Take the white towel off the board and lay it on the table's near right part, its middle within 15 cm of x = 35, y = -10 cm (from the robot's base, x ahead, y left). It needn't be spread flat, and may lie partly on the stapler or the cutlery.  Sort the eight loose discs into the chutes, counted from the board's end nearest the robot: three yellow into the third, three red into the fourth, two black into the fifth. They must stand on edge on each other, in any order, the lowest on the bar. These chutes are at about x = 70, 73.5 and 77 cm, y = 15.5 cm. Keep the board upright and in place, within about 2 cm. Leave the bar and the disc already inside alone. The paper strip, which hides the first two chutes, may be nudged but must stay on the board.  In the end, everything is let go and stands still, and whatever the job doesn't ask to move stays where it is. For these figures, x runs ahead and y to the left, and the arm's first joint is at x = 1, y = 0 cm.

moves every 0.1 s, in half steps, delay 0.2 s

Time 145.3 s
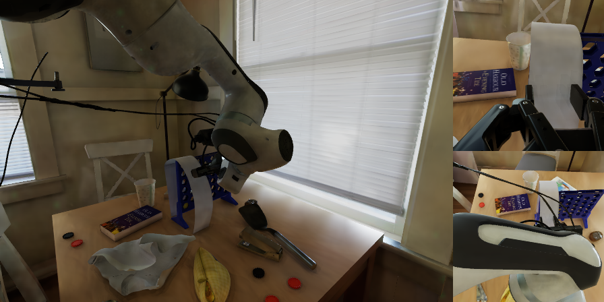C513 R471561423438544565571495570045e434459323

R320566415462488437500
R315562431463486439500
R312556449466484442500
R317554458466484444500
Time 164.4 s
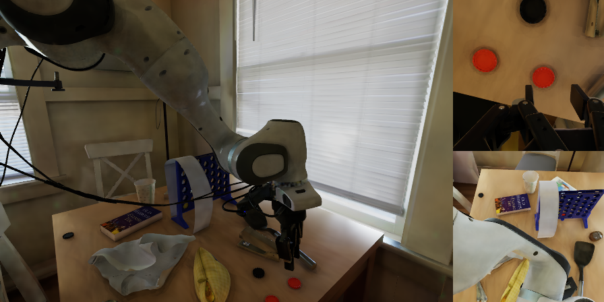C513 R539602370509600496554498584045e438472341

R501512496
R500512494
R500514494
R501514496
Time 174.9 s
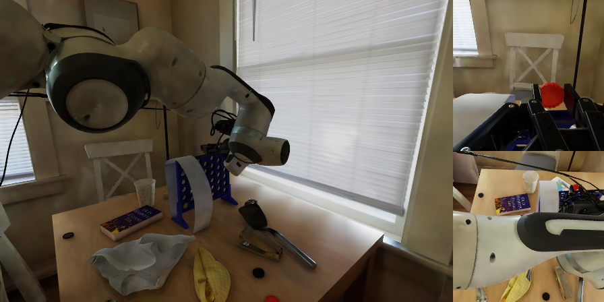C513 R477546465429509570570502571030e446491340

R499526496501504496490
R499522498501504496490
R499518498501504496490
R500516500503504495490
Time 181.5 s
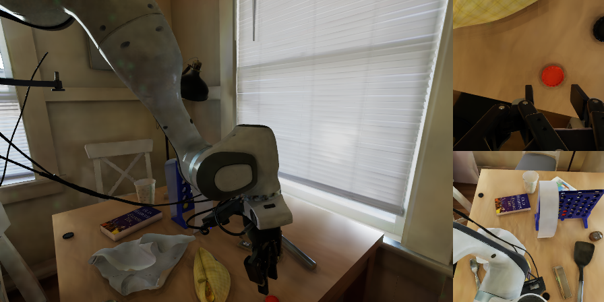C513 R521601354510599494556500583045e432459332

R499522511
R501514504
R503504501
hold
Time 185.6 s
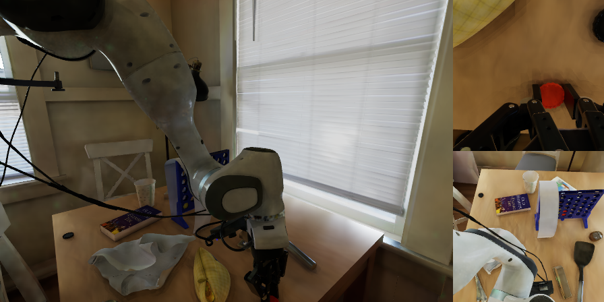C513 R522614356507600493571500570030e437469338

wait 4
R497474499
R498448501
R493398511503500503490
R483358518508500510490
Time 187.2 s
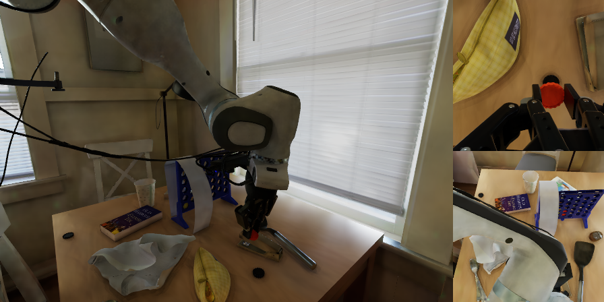C513 R510580381479595522571500570030e430455328

R462430644553500552490
R465432647553500552490
R469434647555500551490
R474434650556500553490
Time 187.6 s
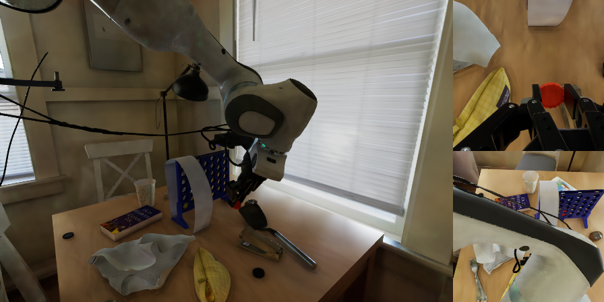C513 R501569400458580543571501570030e434459326

R477434651556500553490
R480434650556502553490
R484434649556502553490
R486434648554502554490
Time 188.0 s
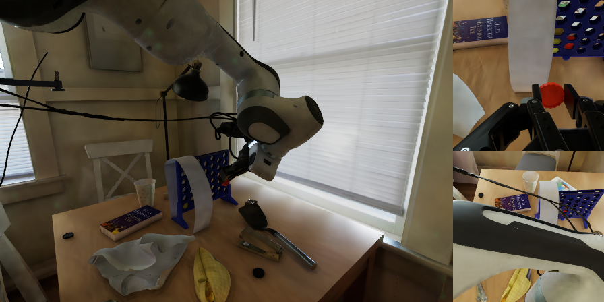C513 R494559422441555559571500570030e440468328

R494438633548502549490
R499444616543502547490
R508454586532502538490
R513464563525502530490
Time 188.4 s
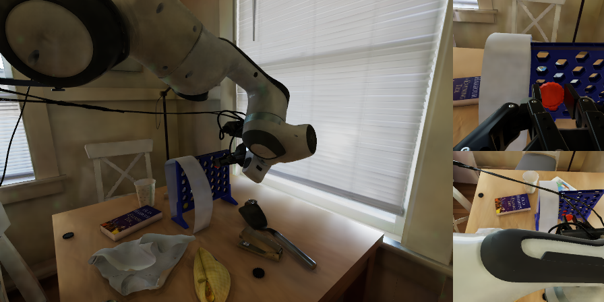C513 R489552442432527569571498571030e446481330

R517472539516502522490
R518478521509502516490
R516480511506502513490
R515482508504502511490
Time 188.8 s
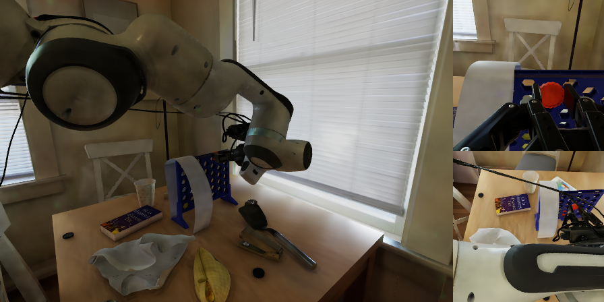C513 R488549449431514571571498570030e449490333

R513482506503502509490
R511484507503502509490
R510490505503500508490
R508496504
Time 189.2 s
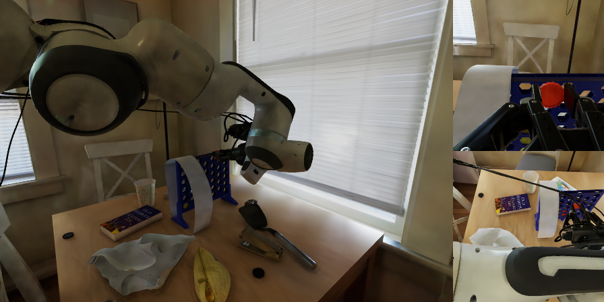C513 R489548449431512571572499570030e449491333

R505500503
hold
hold
hold
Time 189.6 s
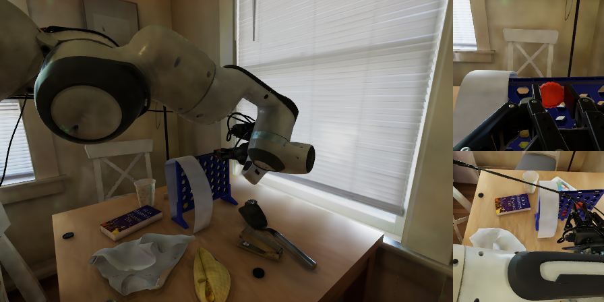C513 R490547450431509571572500570030e450494334

hold
hold
hold
hold
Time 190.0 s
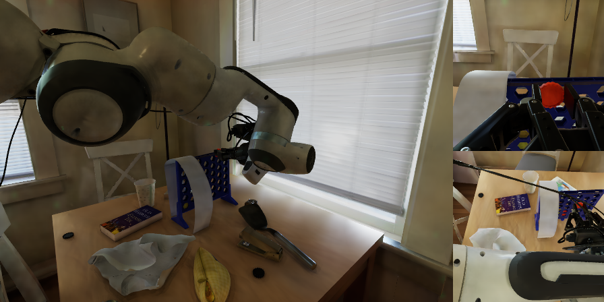C513 R490547450430509571572500570030e450494334

R488500508
R479498518
R455496542
R437494563
R429494570
R430496570497504497490
R447498549497506497490
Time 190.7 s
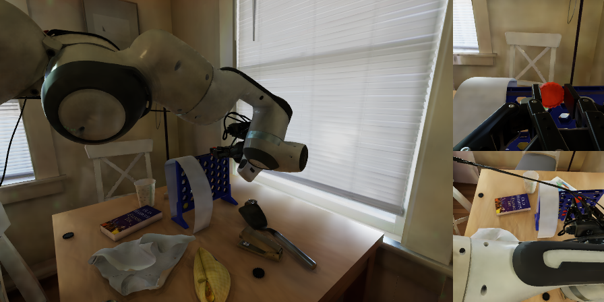C513 R484546457429508570570500571030e448493337

R462498532497506497490
R481506513497506497490
R492512503498506494490
R496518499498506494490
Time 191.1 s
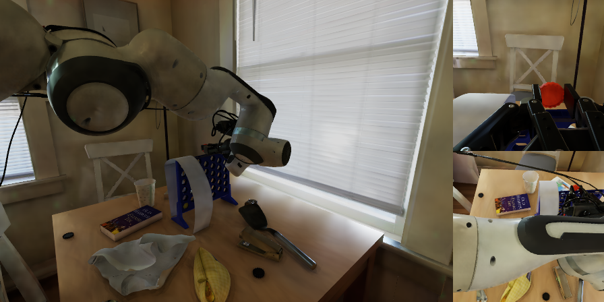C513 R477545464429508570570501572030e447491340

R497522499498506494490
R497524497498506494490
R497526497500506494490
R499524496500504494490
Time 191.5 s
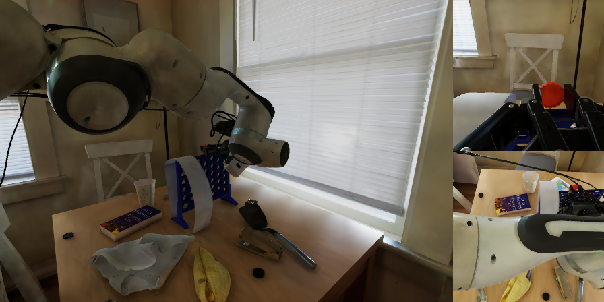C513 R477547465429508570570502571030e447491340

R499520498500504494490
R499516498501504496490
R500514500503504495490
R500514500503504495490
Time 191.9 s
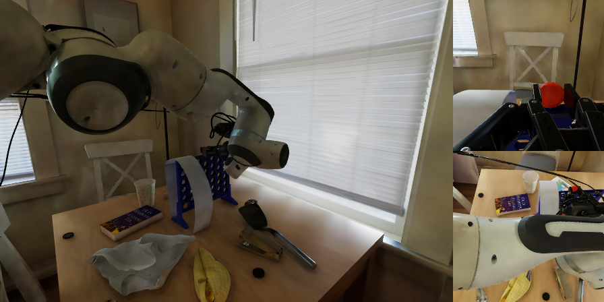C513 R477548464429509570570503571030e447491340

R500514500503504495490
R499512498501504496490
R497506499
hold
R497492499
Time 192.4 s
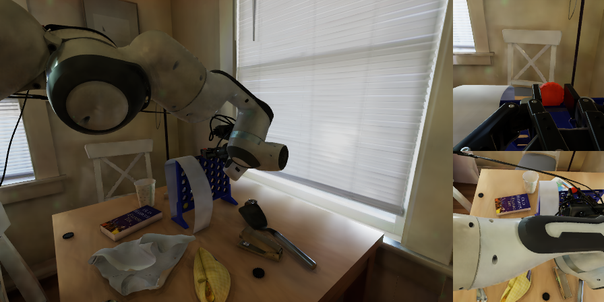C513 R477551464430510571572501570030e447491340

R497490499
R497492499
R497494499
hold
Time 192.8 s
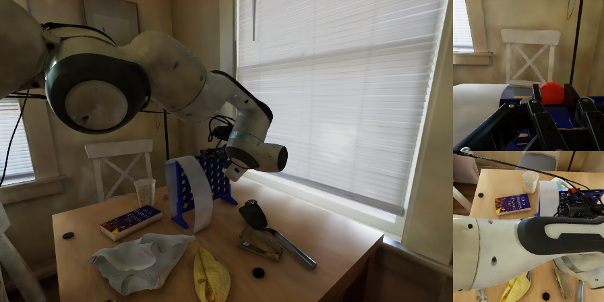C513 R477550464431510572572500570030e447490339

hold
hold
hold
hold
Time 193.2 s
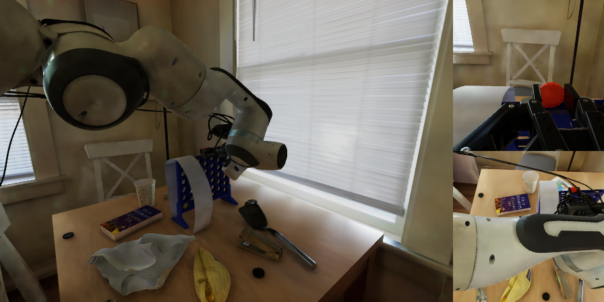C513 R476549464431510571572500570030e447489339

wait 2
R503502501500500500515
R503502501500500500515
R503502501500500500515
R503502501500500500508
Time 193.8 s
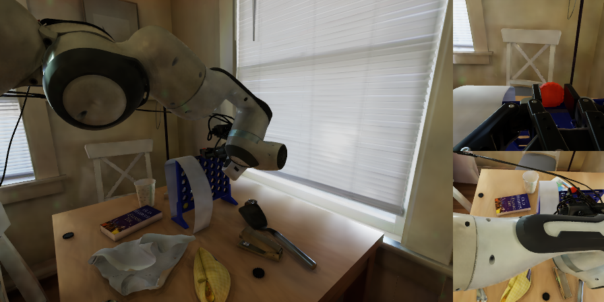C513 R476549464431510571572501570037e447489339

hold
hold
hold
hold
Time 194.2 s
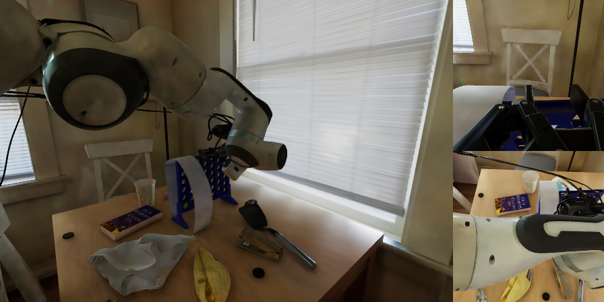C513 R476549464431510571572501570045e447489339

hold
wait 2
R518496484
R535490467
R561494425497500491500
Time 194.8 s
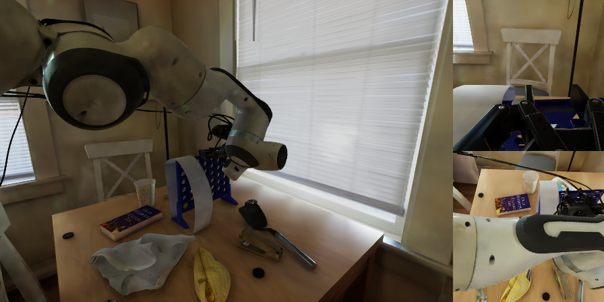C513 R477550464431510572572501569045e447489338

R578498385494498483500
R562522363488494464500
R540540356481492449500
R512552365478488440500
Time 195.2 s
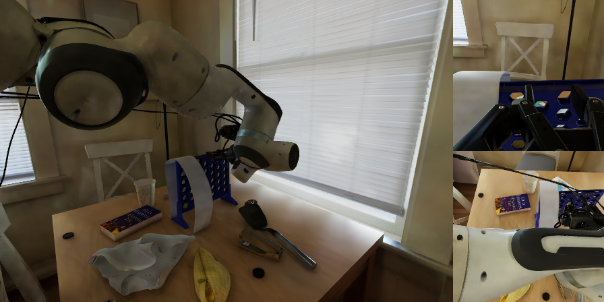C513 R489551453435517574574497567045e447487334

R492562374474486435500
R490566381473484431500
R492568380472482429500
R497566379472476429500
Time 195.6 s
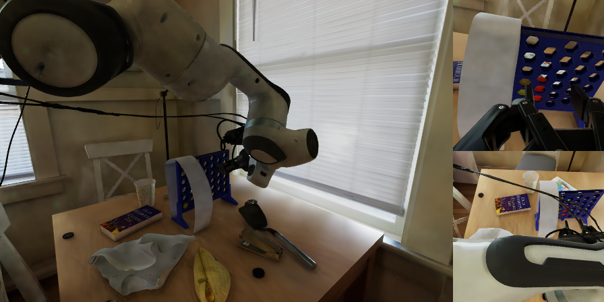C513 R495560435441543569569482570045e445477329

R503566377474474429500
R508564379475468430500
R511564382473466431500
R514562386472462434500
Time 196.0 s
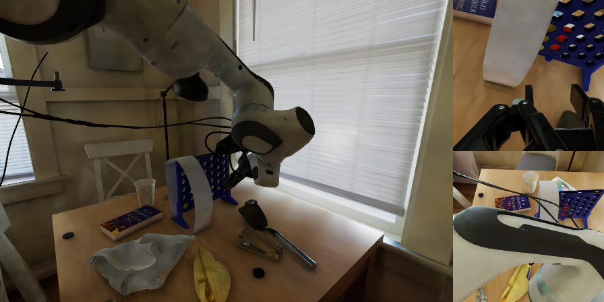C513 R500570420455569557553468579045e439466328

R516560389470458436500
R516558391469454439500
R519556392468452441500
R521556394466450444500
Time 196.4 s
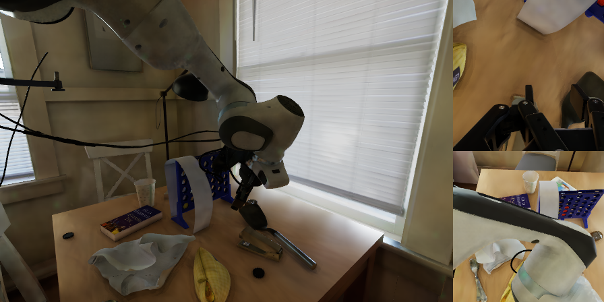C513 R507580405473588540527467590045e435461328

R524556395463450447500
R525558397462448449500
R523558399459448454500
R514566417465454463500
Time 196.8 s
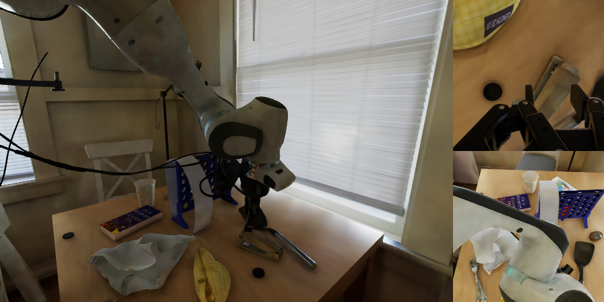C513 R515589389494598520499480598045e432459330

R509576434470460472500
R499574460480472484500
R493570479489482491500
R491550492495488497500
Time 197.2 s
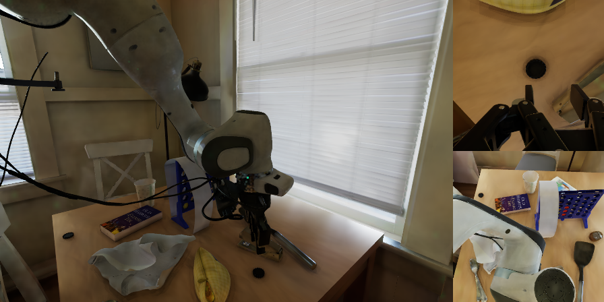C513 R518598378509600504479498598045e432460334

R491530499496490499500
R491516499496490499500
R494508500497492499500
R494508502497492499500
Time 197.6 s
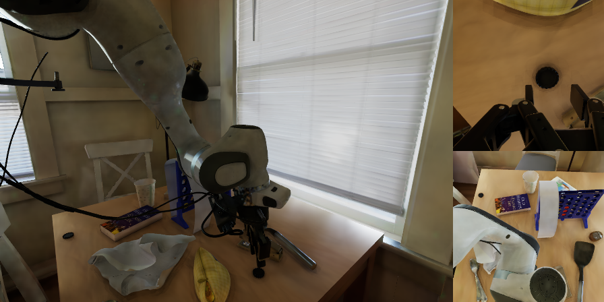C513 R518603377510599503478499597045e433462336

R492508501498492501500
R492508501498492501500
R492508501
R494506500
